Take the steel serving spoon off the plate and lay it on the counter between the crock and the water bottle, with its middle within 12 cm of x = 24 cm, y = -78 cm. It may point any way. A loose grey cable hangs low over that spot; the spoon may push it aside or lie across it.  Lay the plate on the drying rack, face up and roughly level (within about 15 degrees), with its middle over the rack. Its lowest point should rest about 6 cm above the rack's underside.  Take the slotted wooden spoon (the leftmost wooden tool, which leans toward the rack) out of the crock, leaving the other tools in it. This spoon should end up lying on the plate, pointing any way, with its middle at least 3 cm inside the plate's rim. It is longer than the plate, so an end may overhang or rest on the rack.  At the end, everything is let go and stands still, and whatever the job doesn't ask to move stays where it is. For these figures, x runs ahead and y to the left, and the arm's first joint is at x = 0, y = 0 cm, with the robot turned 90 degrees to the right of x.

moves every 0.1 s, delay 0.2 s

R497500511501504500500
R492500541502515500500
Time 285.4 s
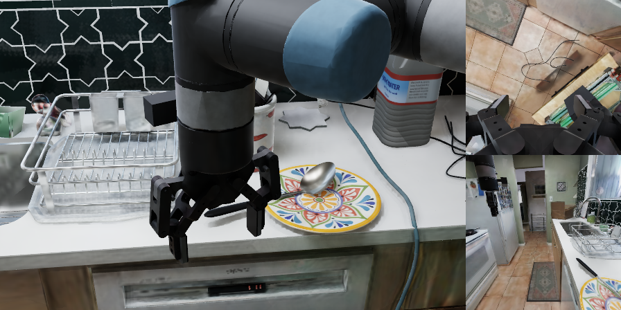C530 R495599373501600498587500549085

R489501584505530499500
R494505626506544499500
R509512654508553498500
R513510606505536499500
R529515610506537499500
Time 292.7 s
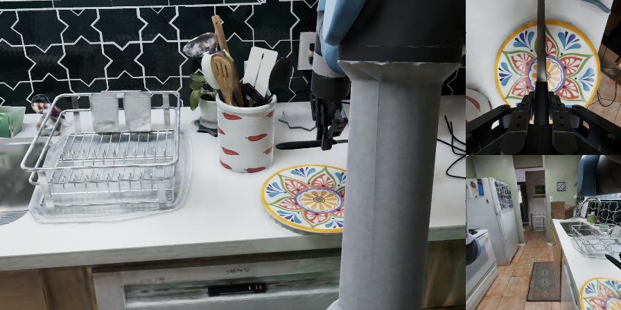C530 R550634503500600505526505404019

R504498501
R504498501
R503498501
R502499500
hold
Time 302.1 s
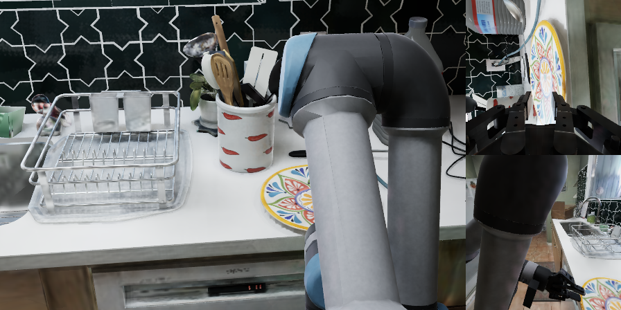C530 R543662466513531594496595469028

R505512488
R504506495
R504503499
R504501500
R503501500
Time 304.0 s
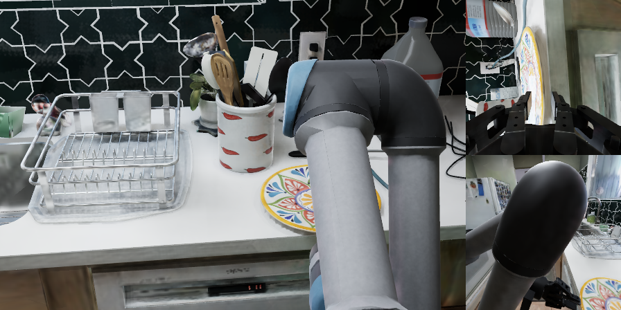C530 R546667466513532594495595468028

R501498508
R501498506
R501498506
R501499505
R501499506
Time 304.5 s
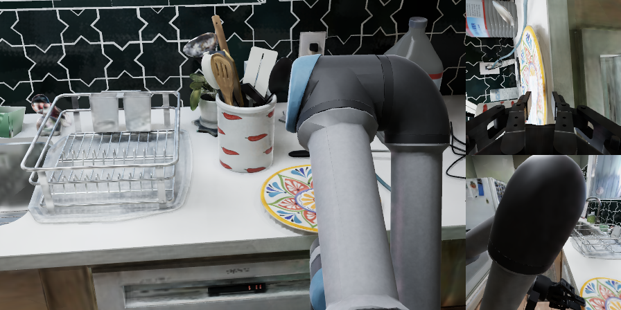C530 R546667469513532594495595468028

R501499505
R501498505
R500498505
R500498505
R500499504
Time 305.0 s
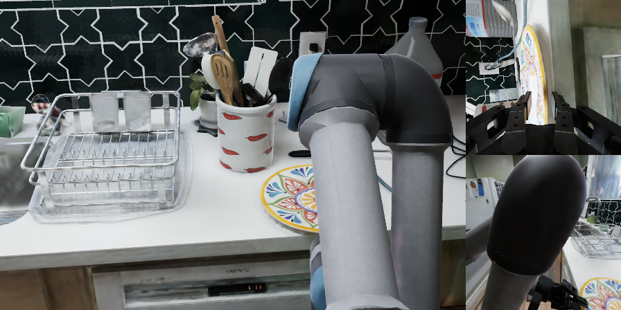C530 R547667471513532594495595468028

R500499504
R500499504
R500499503
R500498503
R500498503
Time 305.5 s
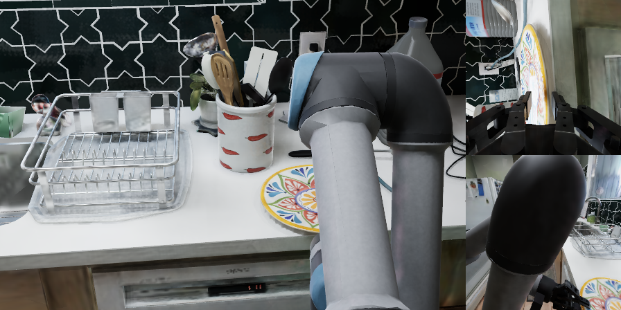C530 R547668472513532594495595468028

R501498504
R501497505
R501497505
R500498505
R500498504
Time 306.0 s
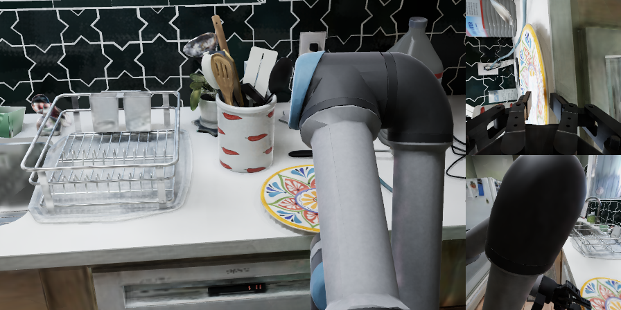C530 R547668473513533594495595468028

R500498503
R500498501
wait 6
R500497500506500499500
R500495499511500498500
R500496499509500499472
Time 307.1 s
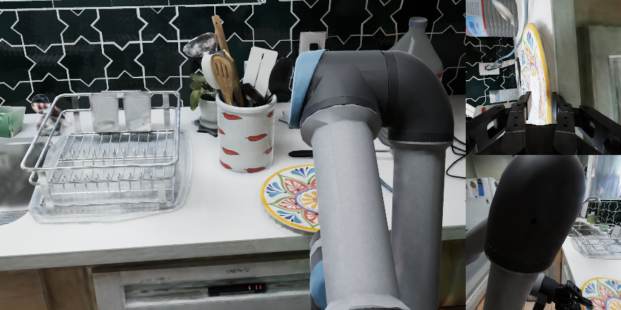C530 R547667474513531594496595470028

R500500500500500500500
R500500500500500500504
R500502499497500500517
R500500500503500500518
R500501499499500500512
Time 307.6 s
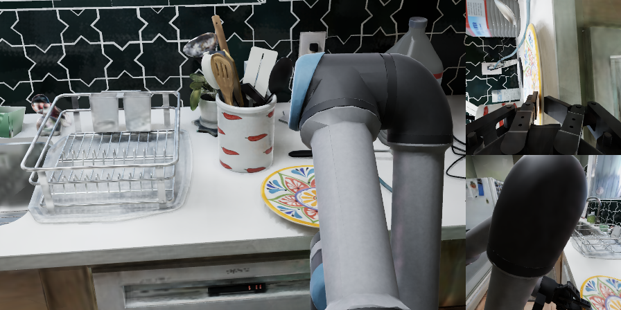C530 R547667474514528595496596473015

hold
hold
hold
hold
hold
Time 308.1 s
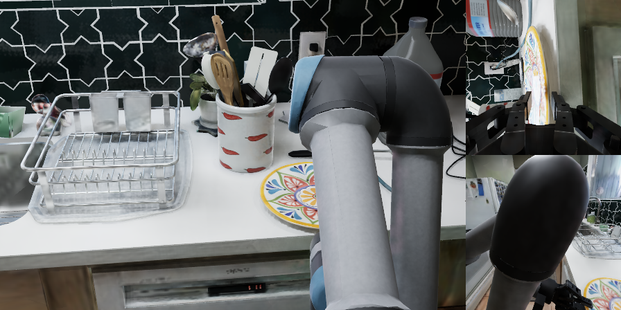C530 R547667474514528595496596472027

R500501500
R499501501498500501500
R499501502497500501500
R499500503496500501500
R500500500500500500500
R500500500500500500500
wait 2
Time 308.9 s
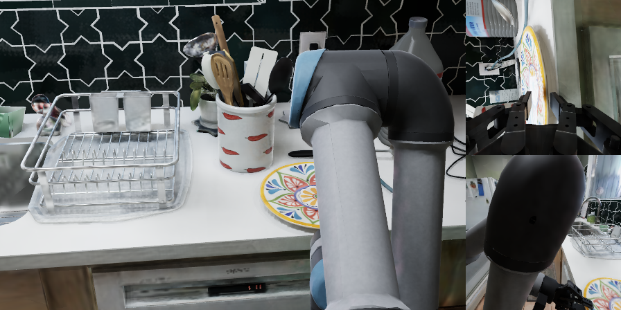C530 R547668474514531594495595469027

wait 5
R500497500
R500495500
R499496501
R499498502
R499500502
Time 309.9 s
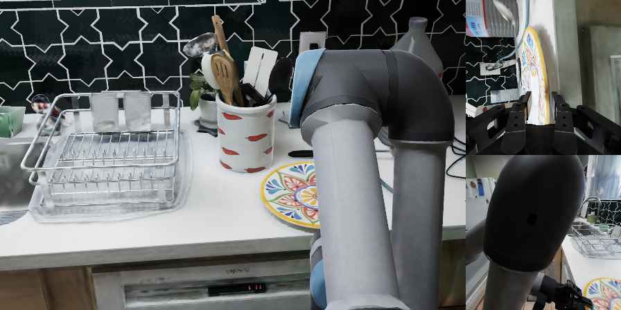C530 R547667474514532594495595469027

R498499502
R498500502
R497500503
R497500503
R496500502
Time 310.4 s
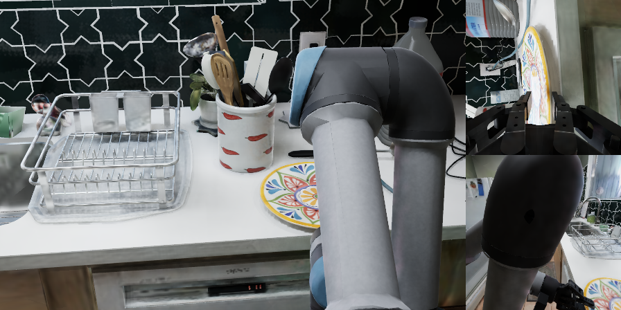C530 R547667475514532594495595469027

R497500501
R497500501
R497500500
R497500500
R497500500
R497500500
R498500499
hold
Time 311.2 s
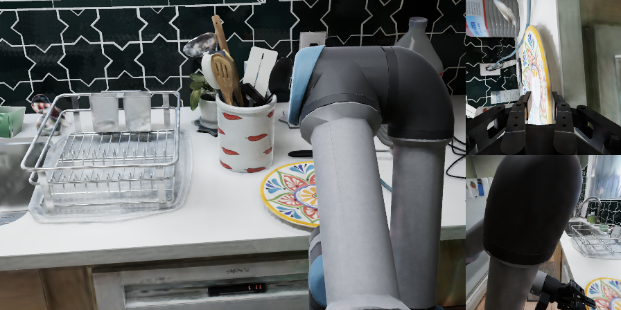C530 R547667476514531594495595469027

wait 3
R500498500502500500500
R500495500505500499500
R500495500507500499500
R500496499507500499500
R500499499504500499472
R500500499501500499472
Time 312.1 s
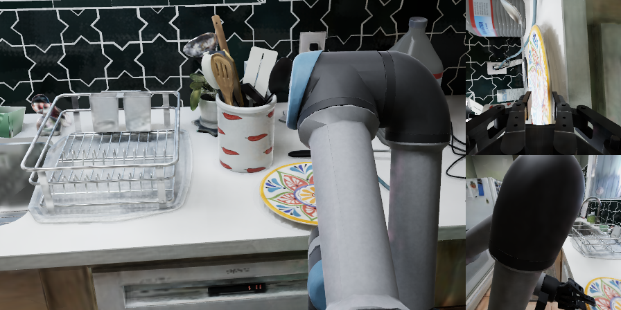C530 R547665476514525596496597476027

R500501500500500500474
R500500500500500500489
R500500500500500500494
R501500500500500500494
R500500500500500500494
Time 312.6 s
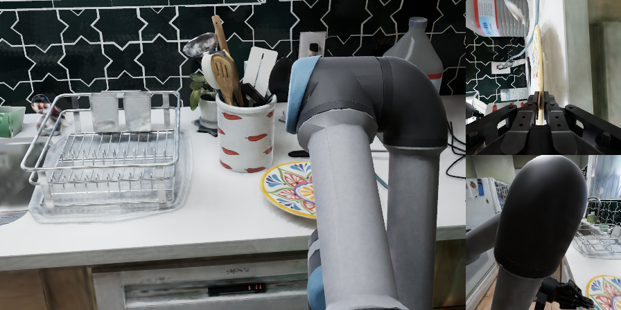C530 R547665476514523596497597477006

hold
hold
hold
hold
R502484484505500499494
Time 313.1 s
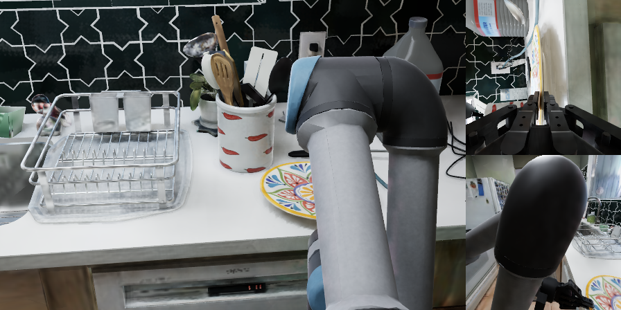C530 R547665476514523596497597477006

R503468467509500499494
R489457465509498499494
R475457477505496499493
R461456488502493499493
R457455490500493500493
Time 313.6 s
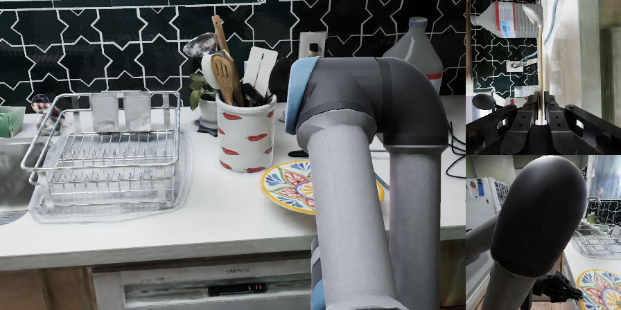C530 R545654467513515598498599485007

R453455492500492500493
R453455492500492500493
R453456492501492500493
R453455491500492500493
R453455491500492500493
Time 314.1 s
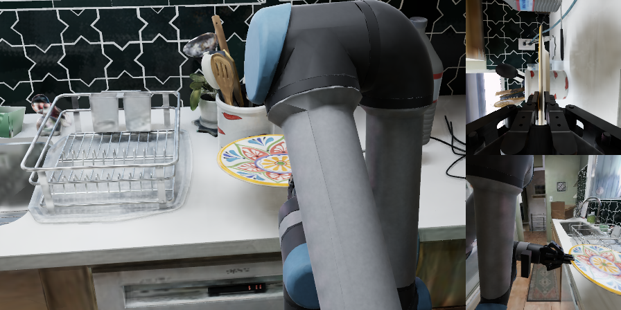C530 R523632462500514599500599486007

R453454491500492500493
R453455492501493501493
R453455492501493501493
R453455492501492501493
R452454491500492500493
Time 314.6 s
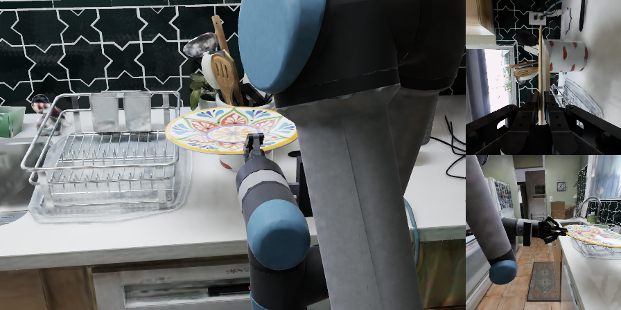C530 R504614459490514598502599486007

R469470494500495500493
R486486497
hold
hold
hold
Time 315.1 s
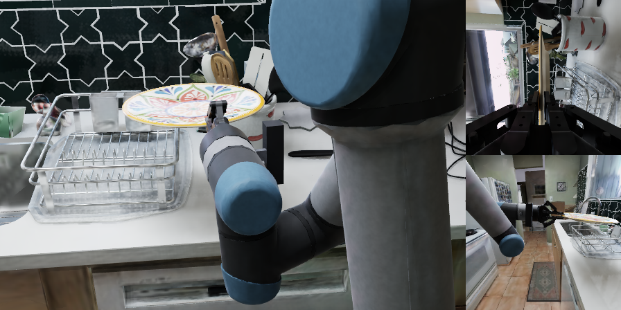C530 R490601457482514597503599486007

R496501504
R485504514
R469511529498501500493
R453518542497501500493
R441526549496502500493
R432532551496502500493
R427537548495502499493
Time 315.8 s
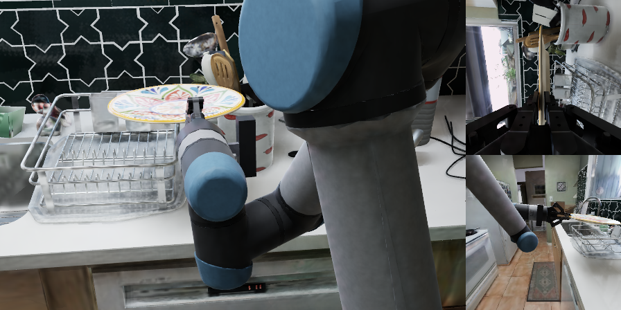C530 R476606470483517597502599483007

R427540542495502499493
R432540534496502499493
R440538525497502499493
R453531517
R470521509
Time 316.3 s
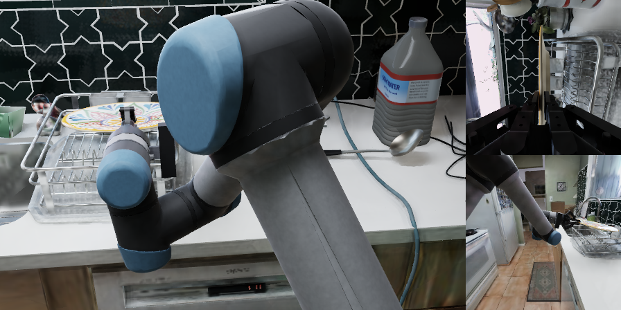C530 R447621488487523596503597477007

R487511503
R496505499
R499502499
R499502499
R499502499
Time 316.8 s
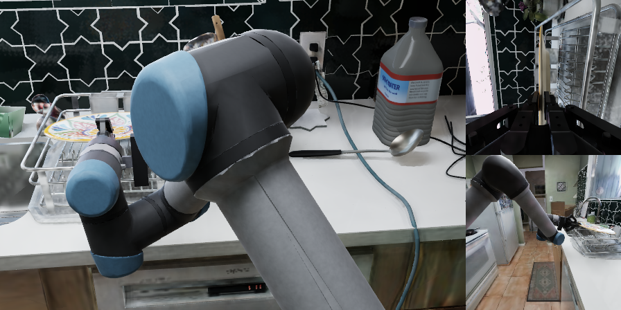C530 R437628491487524596503597476007

R499502499
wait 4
R499508502495499499493
R499523505486497498493
R501528506483497498493
R504517505489499499493
R504502504
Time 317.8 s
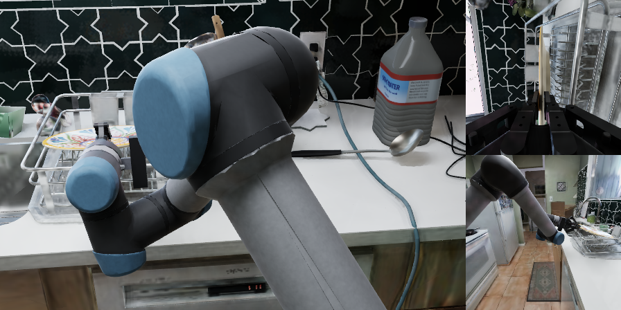C530 R436634492486534593506594467007

R504497504
R504497503
R504497503
R504497503
R503498503
R502498502
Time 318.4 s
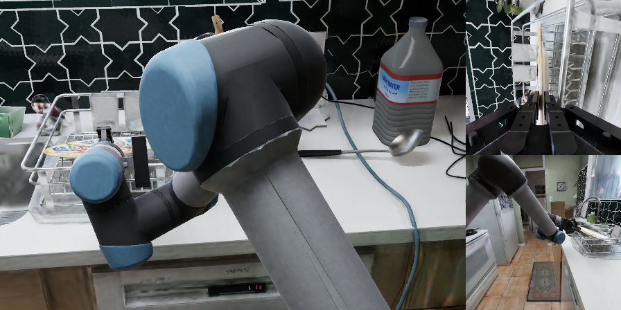C530 R436637492485540591506592461006

R501499501
hold
hold
R501499501500500500514
R501499501500500500506
R500500500500500500506
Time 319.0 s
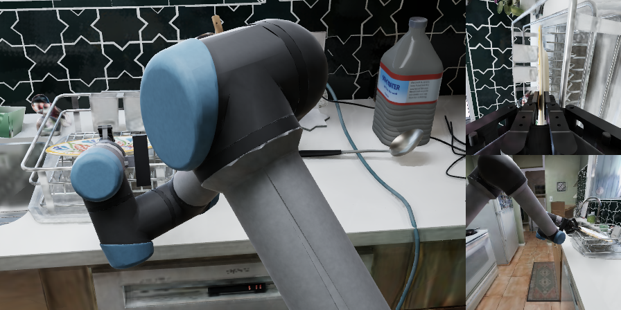C530 R437636493486540591506592461006

hold
R500503499
R500503499
R499502499
R499502500
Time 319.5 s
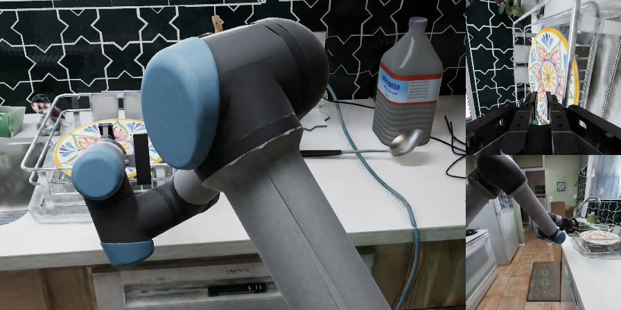C530 R437636493486539591506592461013

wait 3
R501494491
R502487482
R504477469500500500517
R504471462501500500517
R505466456501499500535
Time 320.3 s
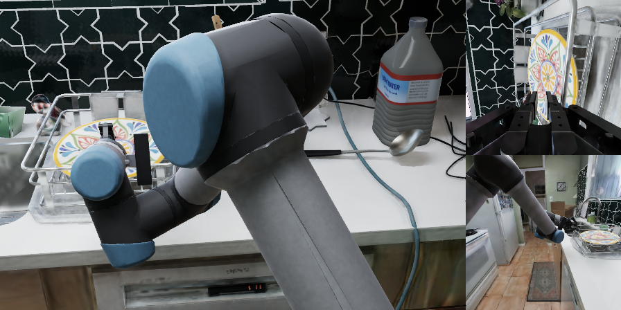C530 R438633488486540591506592461014

R505465454500499500523
R503476469500499501519
R500488485500500501506
R498497497
R498499498
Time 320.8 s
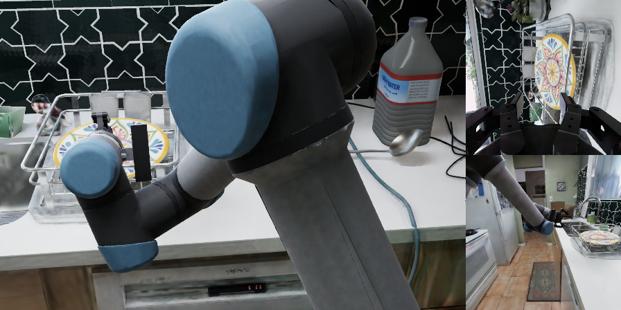C530 R441621474486539591506592461049

R498498497
R498498497
R499498498
hold
hold
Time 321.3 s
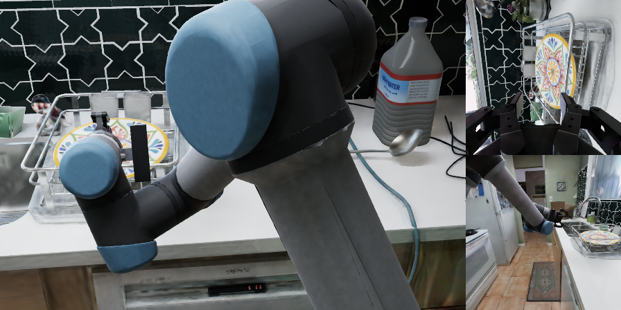C530 R440621473486539591506592461049

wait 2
R501500503500500498500
R506502513500501492500
R513504527500503484500
R523507542500505476500
R531508553499507470500
R539509560497507464500
R545508564495508460500
